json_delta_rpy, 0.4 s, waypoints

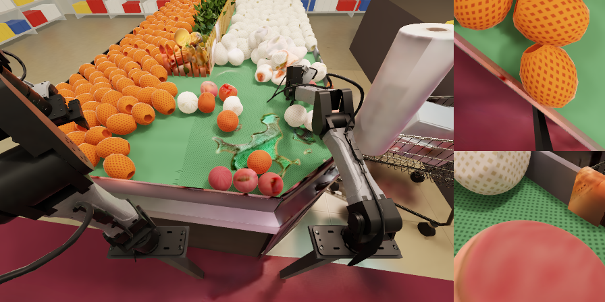R 699 -338 -12, 66 -67 -35, -71 -71 2, 93. L 211 470 193, 25 14 -96, 50 -87 1, 94. Camera -121 36 511, 63 4 -78, 1 -100 -4

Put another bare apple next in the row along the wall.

{"right": {"position": {"x": -1.4, "y": -0.9, "z": -3.0}, "rotation": {"roll": -0.2, "pitch": 0.9, "yaw": -0.7}, "grip": 1.00}, "left": {"rotation": {"roll": 0.1, "pitch": -0.1, "yaw": 0.0}}}
